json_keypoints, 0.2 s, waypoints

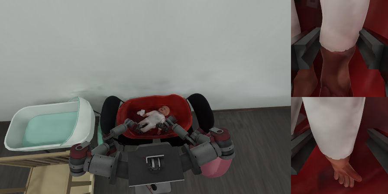R 366 -152 38, 21 4 -98, -55 -82 -15, 63. L 365 58 49, 2 -35 -94, -98 -19 5, 43. Camera -114 37 1628, 49 -3 -87, -10 -99 -2
{"right": {"points": [340.9, -156.9, 155.2, 388.4, -117.7, 44.3, 342.7, -185.6, 31.6]}, "left": {"points": [362.7, 100.0, 161.1, 334.4, 52.3, 50.2, 396.2, 64.6, 47.1]}}

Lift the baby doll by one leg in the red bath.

{"right": {"points": [341.8, -155.4, 154.1, 389.6, -115.6, 43.4, 343.8, -183.9, 30.3]}, "left": {"points": [362.5, 99.9, 161.2, 355.5, 56.3, 49.2, 375.1, 60.2, 48.2]}}
